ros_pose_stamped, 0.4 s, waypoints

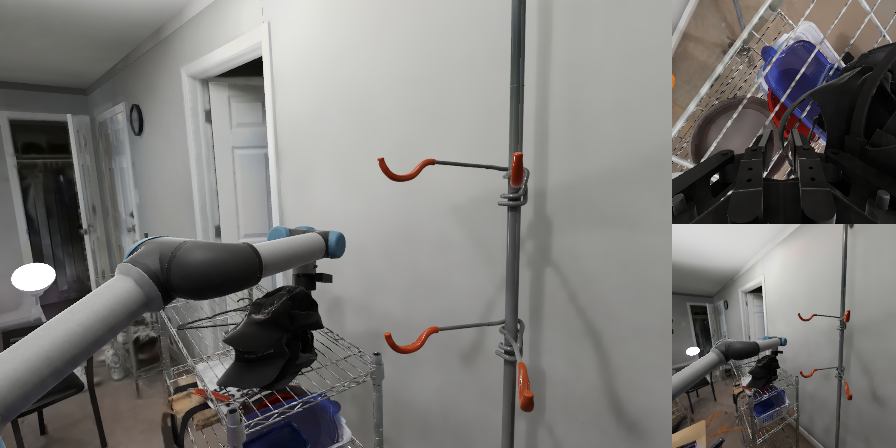R 692 422 25, -24 -26 -94, -78 -53 35, 18. Camera 133 -517 497, 59 79 -15, 80 -60 -4
pose: {position: {x: 0.6922, y: 0.4220, z: 0.0249}, orientation: {x: 0.873, y: -0.453, z: -0.045, w: 0.174}}
gripper: {position: 0.0179}

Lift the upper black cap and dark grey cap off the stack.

pose: {position: {x: 0.6929, y: 0.4178, z: 0.0261}, orientation: {x: 0.872, y: -0.453, z: -0.046, w: 0.178}}
gripper: {position: 0.0000}
